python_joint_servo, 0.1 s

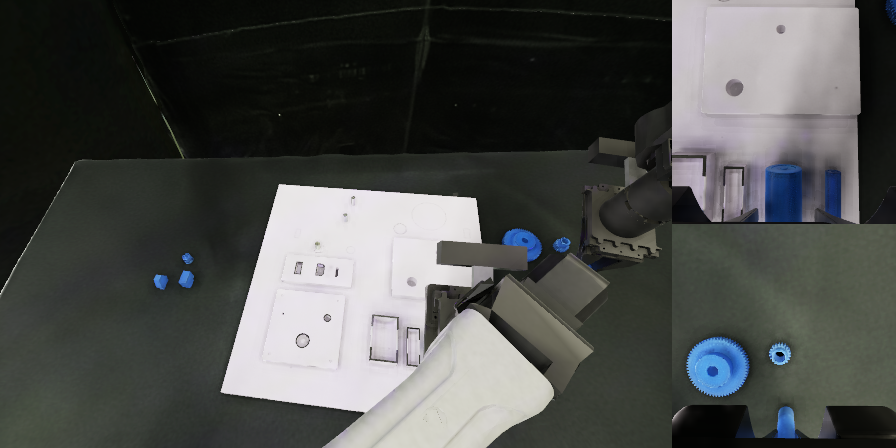R joints -20 122 101 -56 0 -1, 395 -395 52, 21 -8 -97, -34 -94 0, 13. L joints -58 137 123 -59 -18 -45, 287 -169 37, 41 -7 -91, -18 -98 -1, 48. Camera 182 -21 533, 57 -1 -82, -7 -100 -4
right.servo_j([-0.354, 2.126, 1.767, -0.986, -0.003, -0.010])
right.gripper.move(0.013)
left.servo_j([-1.013, 2.393, 2.139, -1.024, -0.310, -0.784])
left.gripper.move(0.048)

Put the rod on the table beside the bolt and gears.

right.servo_j([-0.352, 2.129, 1.758, -0.970, -0.002, -0.012])
right.gripper.move(0.000)
left.servo_j([-1.000, 2.406, 2.131, -0.993, -0.305, -0.772])
left.gripper.move(0.049)
